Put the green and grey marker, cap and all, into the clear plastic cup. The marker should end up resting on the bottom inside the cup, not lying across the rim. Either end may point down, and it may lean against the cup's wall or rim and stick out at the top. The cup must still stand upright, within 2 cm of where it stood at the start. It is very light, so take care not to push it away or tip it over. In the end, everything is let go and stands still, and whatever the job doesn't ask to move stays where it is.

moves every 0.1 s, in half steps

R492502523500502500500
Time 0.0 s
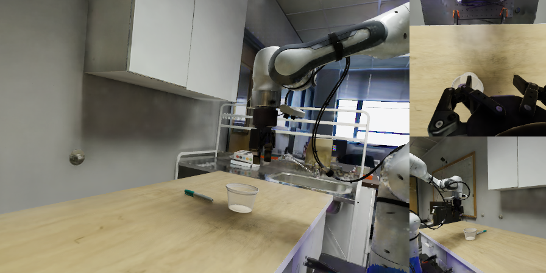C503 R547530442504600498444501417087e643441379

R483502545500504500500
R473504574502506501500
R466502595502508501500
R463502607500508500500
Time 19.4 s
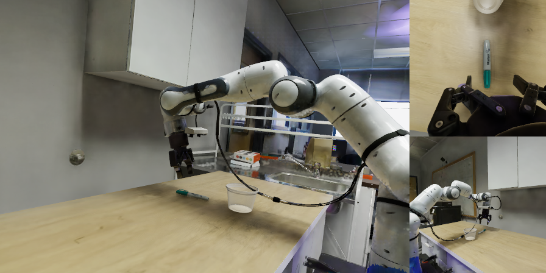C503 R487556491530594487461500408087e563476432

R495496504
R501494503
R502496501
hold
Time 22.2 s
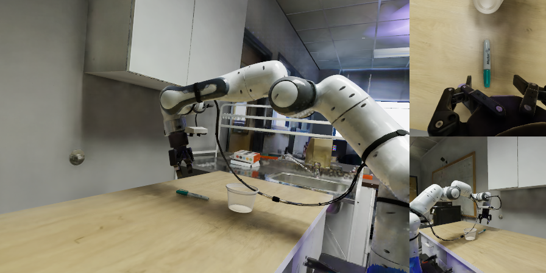C503 R487555491530594487461500408086e564476432

R525538491500502500487
R533554488502502501471
R535556484502502501481
R533548484502502501482
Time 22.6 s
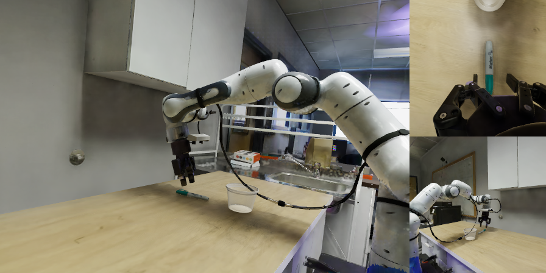C503 R491563490530594487461499408060e565473432

R531536484502502501492
R522522489
R515518492502502501486
R511514497502502501485
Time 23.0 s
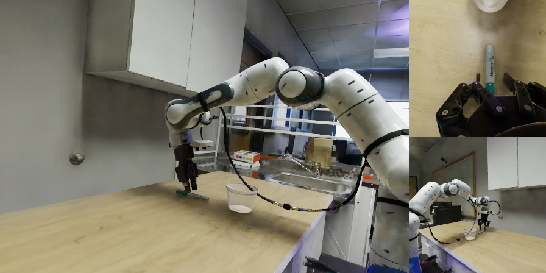C503 R494568488530594486461499408049e567470431

R507516499502502501487
R506518501
R504518500
R504518500
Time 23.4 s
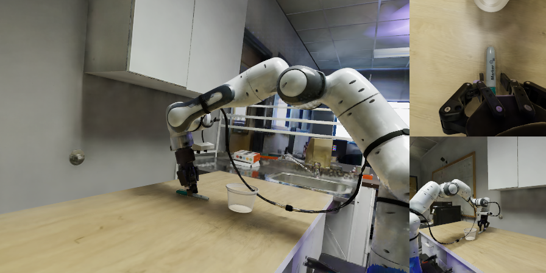C503 R495570487530594486461499408041e568469430

R502514501
R501508503
R498502504
R497498505
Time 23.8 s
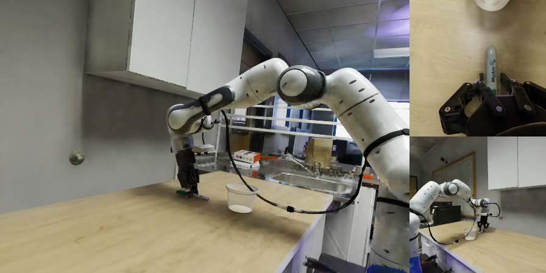C503 R496572487530594486461499408041e568469430

R497498505
R497498505
R498500504
hold
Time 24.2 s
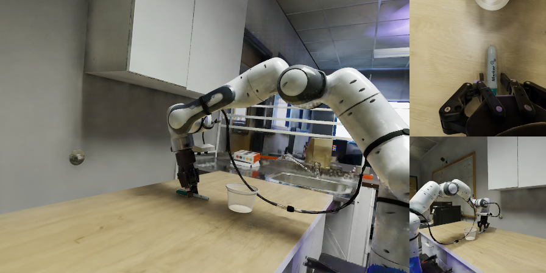C503 R496571487530595487461499408041e568469430

hold
hold
R500500500501502498460
R500500500501500498460
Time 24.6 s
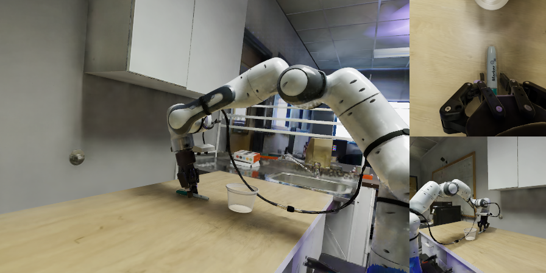C503 R495572487529595487460499408034e568469430

R500500500501500498461
R500500500501500498471
R500500500501500498478
R500500500501500498479
R500500500501500498479
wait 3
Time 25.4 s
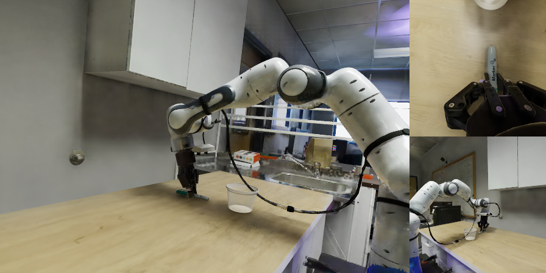C503 R495572487529595487460500408021e568469430

hold
hold
hold
R503500504
R503500504
R500500504
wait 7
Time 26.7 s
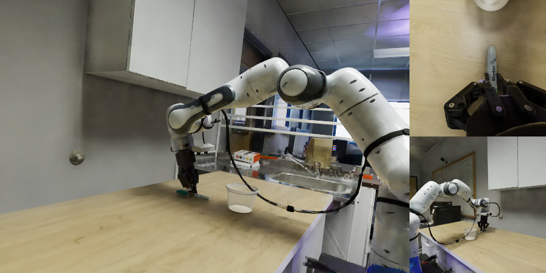C503 R496571487530594487460500408021e568469430

hold
hold
hold
hold
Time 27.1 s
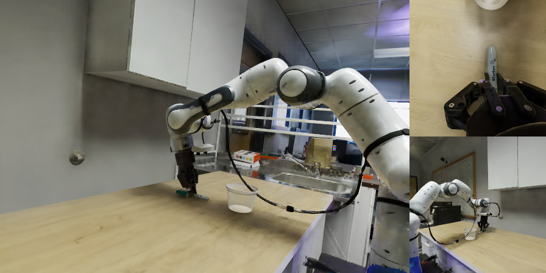C503 R495572488530594487460500408021e568469430

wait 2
R503480499500498504490
R504458497502494510490
R510428494504488522490
R516400490504480536490
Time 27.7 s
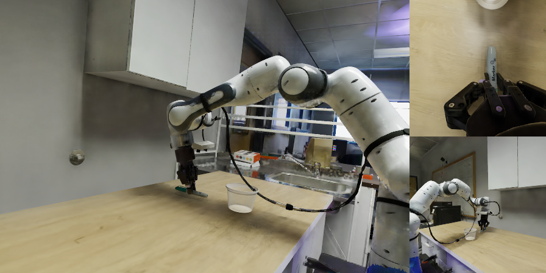C503 R494567489526596490462500407021e570466429

R533386479504476545490
R552382464503474551490
R570388448502474553490
R581398436502472553490
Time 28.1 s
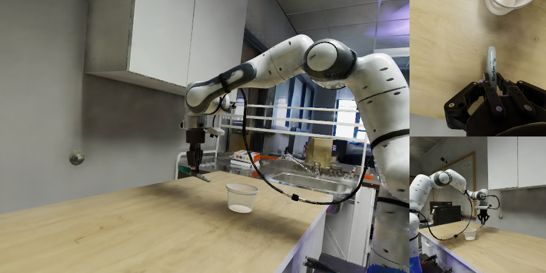C503 R496550490506600495474497404021e584452422

R591410428504472554490
R597420422505472555490
R601434422506474553490
R606446422508474549490
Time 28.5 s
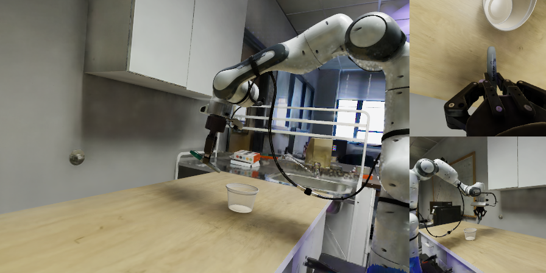C503 R506537483481598495488493401021e603441409

R590464434508480540490
R593476438509482539490
R592484440509482539490
R584490447508484536490
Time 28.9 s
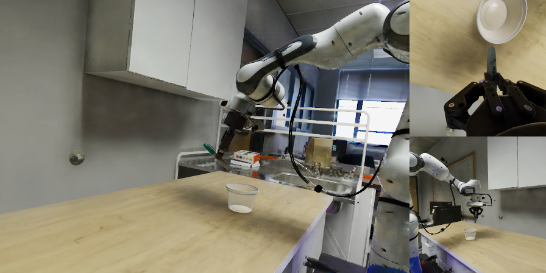C503 R516531477465593494499493400021e618437398

R580500449509486534490
R570506453509488530490
R560512454509488527490
R551512459508490524490
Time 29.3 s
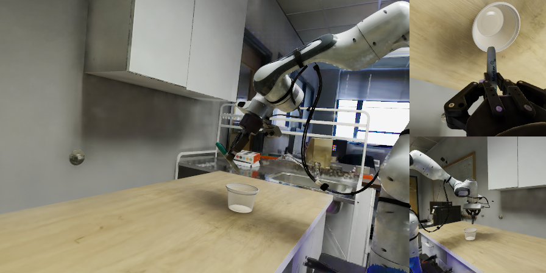C503 R525531472454588493506495400021e628437391

R541512465507492522490
R530510473508496515490
R525512477506496514490
R523514478507498513490
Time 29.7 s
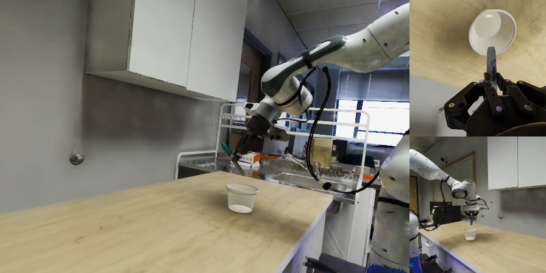C503 R528532470449586492509496400021e633438388

R523516478506496514490
R524518479506496514490
R526518480506496514490
R523514482507498513490
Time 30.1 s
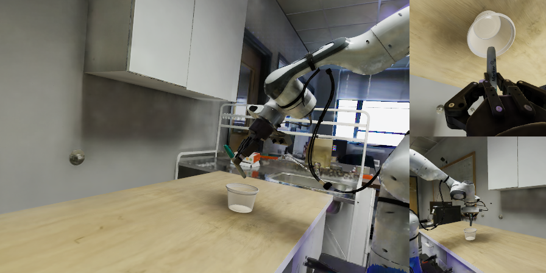C503 R530533469446584491512497401021e635438388

R517510484506500510490
R513508484507502508490
R511506488505502507490
R511506488505502507490
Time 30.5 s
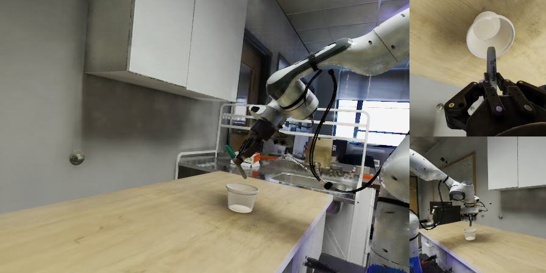C503 R530533468445583492512498401021e637438387

R511508488505502507490
R511508488504500505490
R510506489
R505502494
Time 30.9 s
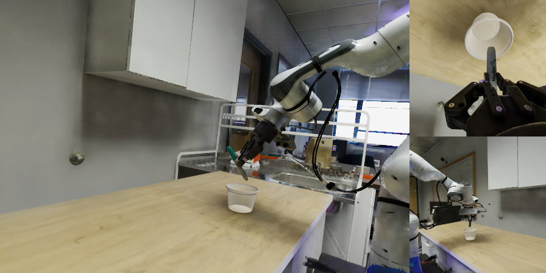C503 R532534467443582494511500401021e639439386

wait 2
R498500504
R497502505
R497502505
R497502505
R497502505
R497502505
R497502505
R497502505
